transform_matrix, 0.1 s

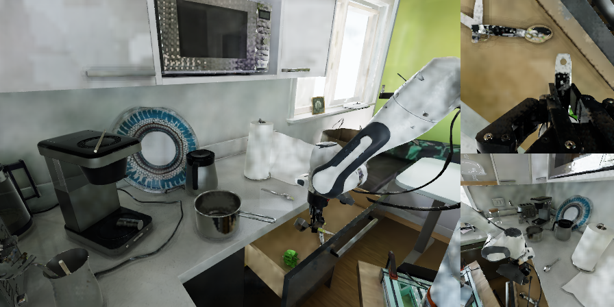R 331 -237 -33, -1 0 -100, -31 95 0, 19. Camera 327 536 547, 40 -85 -36, -91 -42 0
matrix: -0.952 -0.307 -0.011 0.331 -0.307 0.952 -0.002 -0.237 0.011 0.002 -1.000 -0.033; gripper: 0.019

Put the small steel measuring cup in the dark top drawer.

matrix: -0.959 -0.284 -0.004 0.339 -0.284 0.959 -0.001 -0.244 0.004 0.000 -1.000 -0.085; gripper: 0.000
